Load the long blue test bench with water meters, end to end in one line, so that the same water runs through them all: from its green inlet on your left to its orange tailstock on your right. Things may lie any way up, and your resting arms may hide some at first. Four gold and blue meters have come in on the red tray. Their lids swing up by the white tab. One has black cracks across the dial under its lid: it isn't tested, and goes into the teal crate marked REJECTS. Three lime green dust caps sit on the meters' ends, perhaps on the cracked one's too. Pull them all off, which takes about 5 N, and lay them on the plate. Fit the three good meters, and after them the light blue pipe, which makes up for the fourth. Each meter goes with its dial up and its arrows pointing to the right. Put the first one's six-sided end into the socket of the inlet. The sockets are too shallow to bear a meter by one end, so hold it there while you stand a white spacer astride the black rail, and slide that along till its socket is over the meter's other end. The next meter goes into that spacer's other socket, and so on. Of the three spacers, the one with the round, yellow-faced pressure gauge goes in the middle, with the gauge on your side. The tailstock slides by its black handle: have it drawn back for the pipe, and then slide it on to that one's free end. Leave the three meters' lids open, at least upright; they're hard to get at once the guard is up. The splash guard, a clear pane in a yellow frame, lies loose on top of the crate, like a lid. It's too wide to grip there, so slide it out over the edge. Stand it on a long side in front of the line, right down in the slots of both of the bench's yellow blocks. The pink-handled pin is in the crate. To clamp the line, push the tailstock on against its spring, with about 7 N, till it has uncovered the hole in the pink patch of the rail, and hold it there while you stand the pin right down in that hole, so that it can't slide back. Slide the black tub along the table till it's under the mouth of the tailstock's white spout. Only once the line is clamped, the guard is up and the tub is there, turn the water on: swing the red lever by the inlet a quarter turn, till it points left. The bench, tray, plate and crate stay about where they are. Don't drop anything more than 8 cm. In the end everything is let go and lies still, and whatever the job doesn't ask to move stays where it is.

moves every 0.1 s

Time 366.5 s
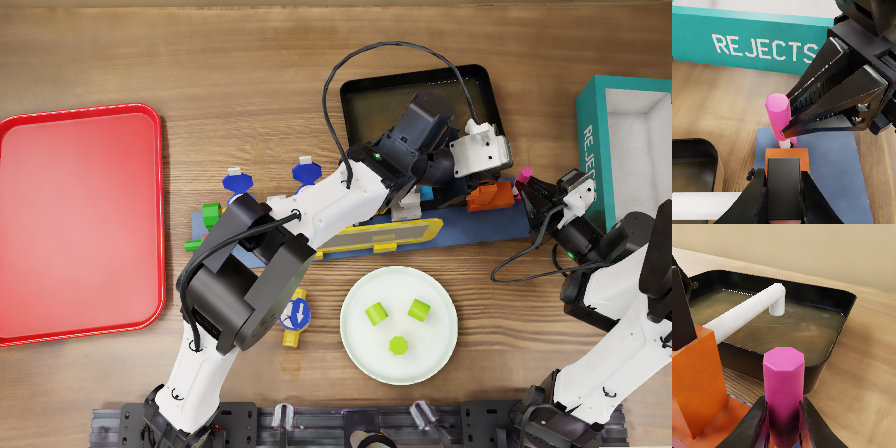C572 R572710338446516582583498555015 L558699333586550510512500401014

R501516498494504501490
R502516498494504501490
R502515498494505501490
R502515498494505501490
R502515498494505501490
R502515498493505501490
R502515498493505501490
R502515498494505501490
R502514499494505501490
R502515498494505501490
R502514497494505501490
R501513495493505501490
R501515495493505501490
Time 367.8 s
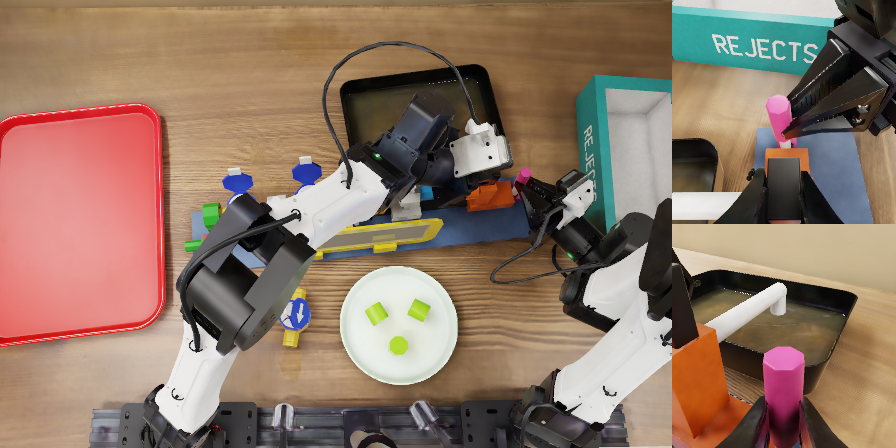C572 R571711337446516582583498555015 L558699333586550510512500401014

R501516495494505501490
R501515495494505501490
R501515495493505501490
R501515495493505501490
